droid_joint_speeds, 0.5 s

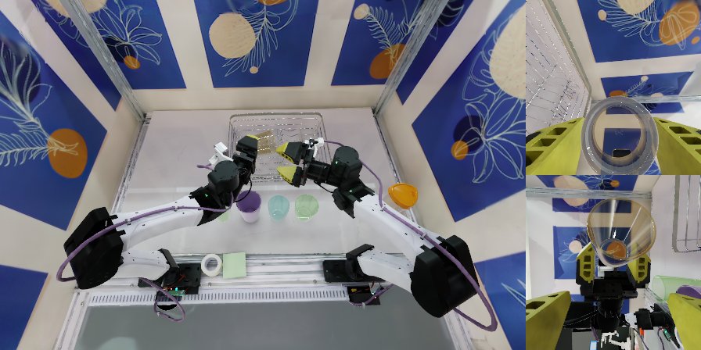R joints 24 64 35 26 -44 87, 271 -60 282, 39 92 -5, 0 -5 -100, 92. L joints -52 79 44 31 -29 -86, 328 17 282, 92 -39 -6, 2 -10 99, 64. Camera -118 -7 854, 51 0 -86, -2 -100 -1

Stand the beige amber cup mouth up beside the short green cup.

[0.06, 0.09, 0.04, 0.08, 0.07, 0.08, 0.00, -0.06, -0.02, -0.01, 0.01, -0.08, -0.05, 0.76]
